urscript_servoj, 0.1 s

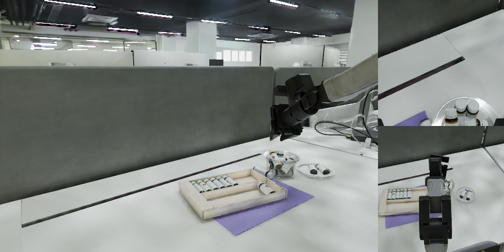R joints -17 138 109 -1 7 10, 615 -197 148, 78 -36 -51, -47 -88 -9, 36. Camera 138 518 377, 80 -57 -22, -58 -81 -1
servoj([-0.2913, 2.4085, 1.8938, -0.0256, 0.1197, 0.1829])
rq_move(129)

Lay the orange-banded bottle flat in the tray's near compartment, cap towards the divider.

servoj([-0.3078, 2.2943, 1.7711, -0.0666, 0.1101, 0.2003])
rq_move(133)
